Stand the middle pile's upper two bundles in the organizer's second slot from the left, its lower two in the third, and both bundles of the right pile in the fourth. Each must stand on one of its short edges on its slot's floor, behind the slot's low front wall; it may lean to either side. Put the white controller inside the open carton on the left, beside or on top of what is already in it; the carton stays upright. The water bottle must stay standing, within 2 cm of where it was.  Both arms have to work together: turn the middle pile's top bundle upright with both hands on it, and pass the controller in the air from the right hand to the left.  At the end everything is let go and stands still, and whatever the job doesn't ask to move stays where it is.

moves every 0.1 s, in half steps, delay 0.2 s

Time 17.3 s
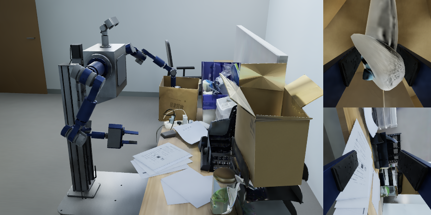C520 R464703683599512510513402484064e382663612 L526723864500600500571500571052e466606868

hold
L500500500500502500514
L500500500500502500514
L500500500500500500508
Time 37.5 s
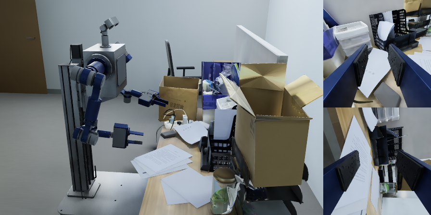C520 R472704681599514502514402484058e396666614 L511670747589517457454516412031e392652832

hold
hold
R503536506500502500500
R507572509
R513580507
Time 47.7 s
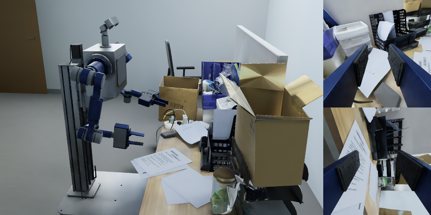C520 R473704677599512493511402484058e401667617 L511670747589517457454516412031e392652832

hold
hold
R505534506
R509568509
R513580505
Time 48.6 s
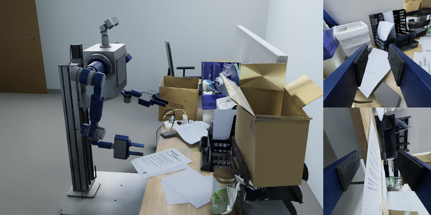C520 R475723676599512494511402482058e404666628 L511670747589517457454516412031e392652832

R552504494
R530498497500500500487
R508494501500500500487
R500488502500500502477
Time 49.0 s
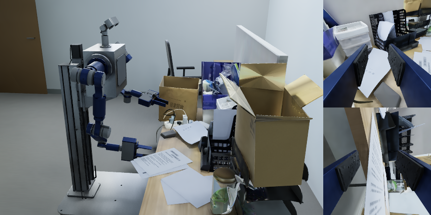C520 R486725676599511494510402482054e410666631 L511670747589517457454516412031e392652832

R500480502500500500480
R500478498500500500475
R500478498500500500480
R502480498500500500484
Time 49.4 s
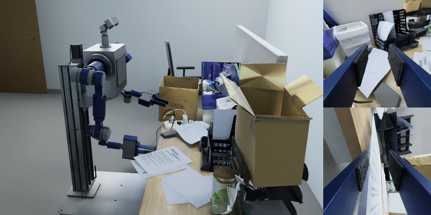C520 R487722676599511494510402482023e410667627 L511670747589517457454516412031e392652832

R502486496500500500489
R500494496
hold
hold
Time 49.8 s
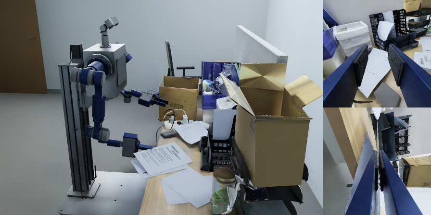C520 R487718676599512494510402482001e410667623 L511670747589517457454516412031e392652832

hold
R504480500496498502499
R506462497492496503499
R513440493486496502499
R519424490478494504499
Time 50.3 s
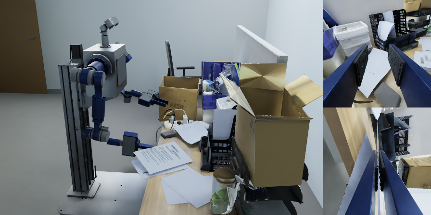C520 R487715675599513494512402484002e410667620 L511670747589517457454516412031e392652832

R529422485472492505499
R536428478464492506499
R544438475460492504499
R548448475460490504499
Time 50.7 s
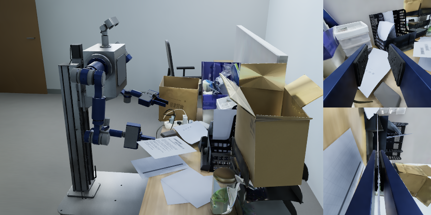C520 R492699673599515497515401505002e413667608 L511670747589517457454516412031e392652832

R551454472459490509499
R553456472459490509499e532486458
R555456472461488512499e538484458
R557456472464486516499
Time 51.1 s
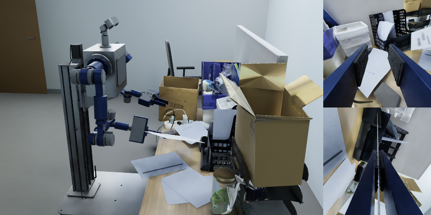C520 R503688667598520499519409538002e421665598 L511670747589517457454516412031e392652832

R565450469465486514499
R569448466465486514499
R571444470463484508499
R573438470460484502499
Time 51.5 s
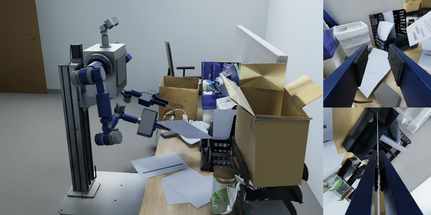C520 R516678661595531502523427565002e433659589 L511670747589517457454516412031e392652832

R564438479458484505499e568454481
R555438490459484509499e570454496
R546442499459488514499
R541442506460488518499
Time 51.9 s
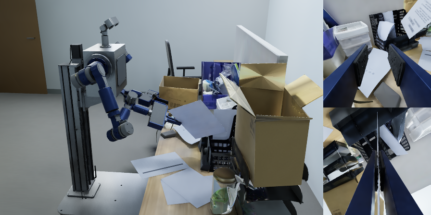C520 R530666655593537502516453587002e449649584 L511670747589517457454516412031e392652832

R547442509462488522499
R557444508462492524499
R575452506472494523499
R591462502482494520499
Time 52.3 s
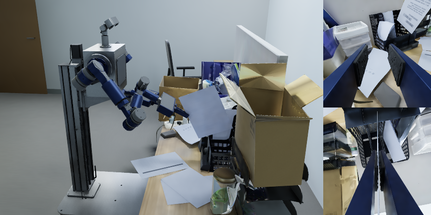C520 R540655656586551497512485598002e467636590 L511670747589517457454516412031e392652832

R596486494490498517499
R594504492498500516499
R579530487504500518499
R567546485506500519499
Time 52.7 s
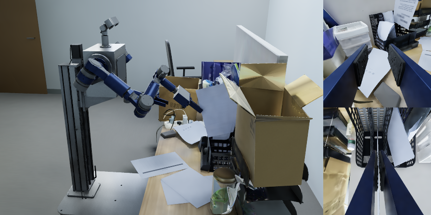C520 R560649655577563492510500599002e478624597 L511670747589517457454516412031e392652832

R553578484506500521499
R544600483509500523499
R533602484508500519499
R523596485507500513499
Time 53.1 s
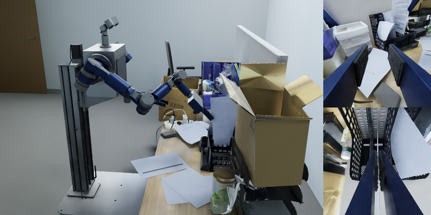C520 R574663652567574495510498600002e480622601 L511670747589517457454516412031e392652832

R513570493505500510499
R507548493503500508499
R506532497
R504526496502500502499
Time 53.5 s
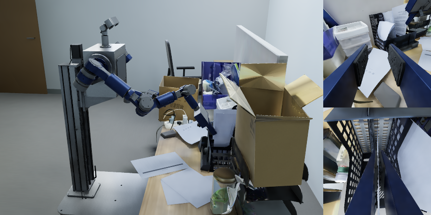C520 R578681649558581499510495599002e479625603 L511670747589517457454516412031e392652832

R500514498
hold
hold
hold
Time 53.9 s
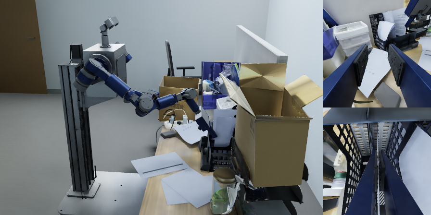C520 R579685649557582500509494599002e478626604 L511670747589517457454516412031e392652832

hold
R500500500500502500514
R500500500500502500508
hold
hold
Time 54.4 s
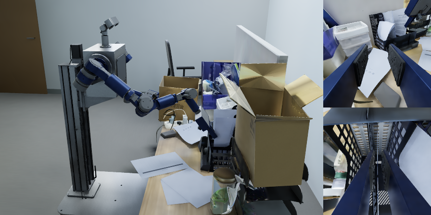C520 R579685649557582500510493599010e478626604 L511670747589517457454516412031e392652832

hold
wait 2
R478498504
R456494507500502500500
R433496511501514494500
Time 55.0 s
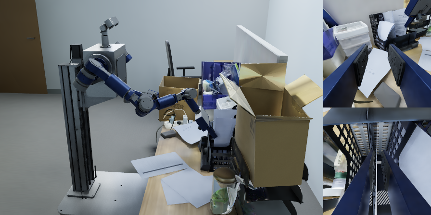C520 R578685649558582500510493599009e478627604 L511670747589517457454516412031e392652832

R415498515501524490500
R410504520502528486500
R412508526506534481500
R414514525508536481500
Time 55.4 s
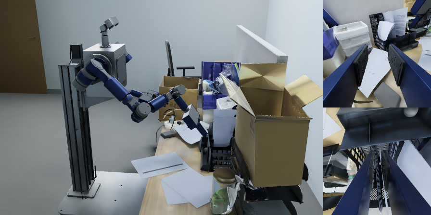C520 R563684652562578493524491597009e473634601 L511670747589517457454516412031e392652832

R416514525510536479500
R416516523511534475506
R418518525513532474506
R416520523517528472509
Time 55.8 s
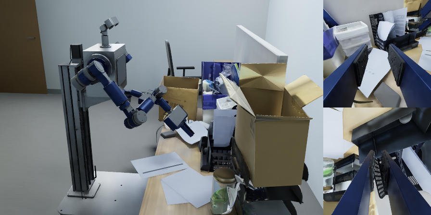C520 R544686656570568479547478585011e463646608 L511670747589517457454516412031e392652832

R414518523519524468508e418556527
R414520519521518468510e413552513
R413522517525514467508
R415522513527510469509
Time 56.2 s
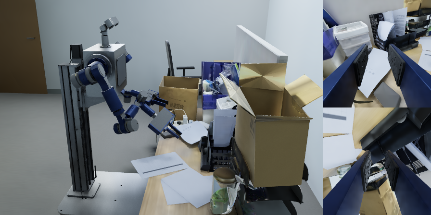C520 R526690661579554472556455570025e448657614 L511670747589517457454516412031e392652832

R413522513527506469507
R415522511531504470510
R416522509533502472508
R418520507533500474509
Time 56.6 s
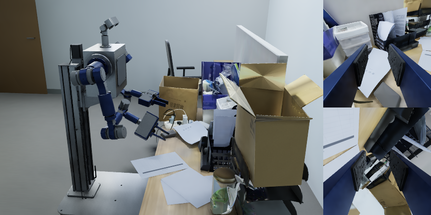C520 R508694665589539476546428552039e432664613 L511670747589517457454516412031e392652832

R418520507534498476507
R420520505536498478510
R420520503536498480508e434504487
R422520502538496482500e438502489
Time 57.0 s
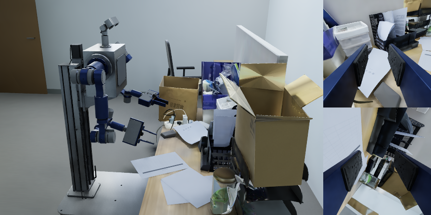C520 R490698666595526484529409528053e418667609 L511670747589517457454516412031e392652832

R422520502538496482500
R426518502536496484500
R430516504537496486500
R446510502529496491500
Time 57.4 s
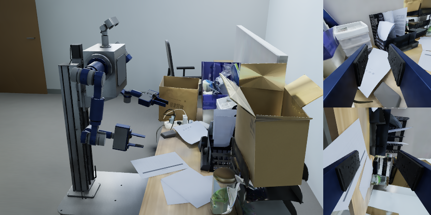C520 R473702667599515492515401500058e407667607 L511670747589517457454516412031e392652832

R460510500519496494500
R480506500510498497500
R494500501
hold
